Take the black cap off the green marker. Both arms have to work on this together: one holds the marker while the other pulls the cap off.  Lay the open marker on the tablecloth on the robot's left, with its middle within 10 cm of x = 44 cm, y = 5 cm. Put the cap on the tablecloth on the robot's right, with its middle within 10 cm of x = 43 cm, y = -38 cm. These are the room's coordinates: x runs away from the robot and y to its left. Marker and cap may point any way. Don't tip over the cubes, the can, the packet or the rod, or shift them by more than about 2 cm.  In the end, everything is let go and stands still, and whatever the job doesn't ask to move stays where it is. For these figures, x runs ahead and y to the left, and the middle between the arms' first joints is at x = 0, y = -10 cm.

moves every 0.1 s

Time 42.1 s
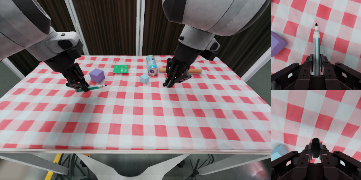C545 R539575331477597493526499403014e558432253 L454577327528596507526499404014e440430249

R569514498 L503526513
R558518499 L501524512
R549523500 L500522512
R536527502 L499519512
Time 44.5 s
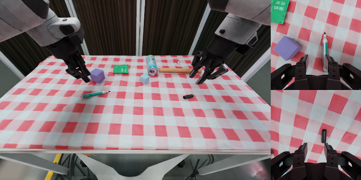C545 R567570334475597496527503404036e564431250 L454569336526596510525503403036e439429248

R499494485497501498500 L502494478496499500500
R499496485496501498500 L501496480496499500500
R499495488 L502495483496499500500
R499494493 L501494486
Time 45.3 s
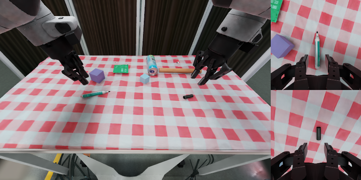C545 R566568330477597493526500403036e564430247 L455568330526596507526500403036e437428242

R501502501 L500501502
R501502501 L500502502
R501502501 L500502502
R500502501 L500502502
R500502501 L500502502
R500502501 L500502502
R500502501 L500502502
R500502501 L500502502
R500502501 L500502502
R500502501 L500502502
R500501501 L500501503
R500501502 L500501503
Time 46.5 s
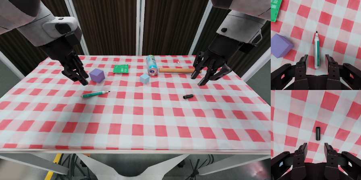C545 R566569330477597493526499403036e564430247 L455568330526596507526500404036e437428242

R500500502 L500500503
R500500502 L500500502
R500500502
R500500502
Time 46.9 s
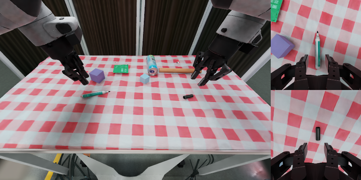C545 R566569330477597493526499403036e564430247 L455568330526596507526500404036e437428243

R500500502
R500500502
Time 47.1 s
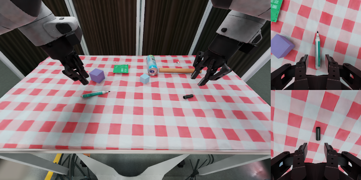C545 R566569330477597493526499403036e564430247 L455568331526596507526500404036e437428243

done
